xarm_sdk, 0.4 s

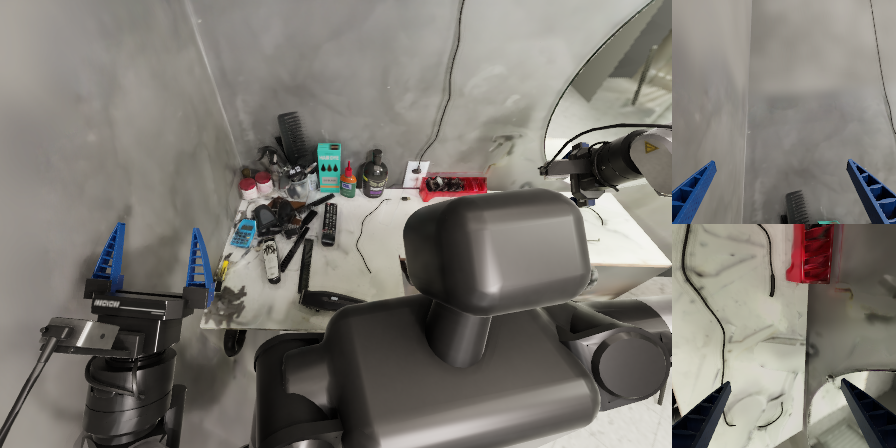R 359 -502 233, 52 -17 -84, 83 -15 54, 89. L 185 363 427, 79 -21 57, -26 -97 0, 101. Camera -78 165 722, 63 -10 -77, -17 -99 0
right.set_servo_cartesian([358.7, -501.6, 233.5, 147.4, 3.5, 77.5])
right.set_gripper_position(747)
left.set_servo_cartesian([184.8, 363.4, 427.1, 0.4, -55.3, 164.8])
left.set_gripper_position(850)

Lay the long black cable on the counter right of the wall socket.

right.set_servo_cartesian([358.4, -504.9, 235.5, 147.6, 3.7, 77.2])
right.set_gripper_position(757)
left.set_servo_cartesian([184.8, 363.3, 427.1, 0.4, -55.3, 164.8])
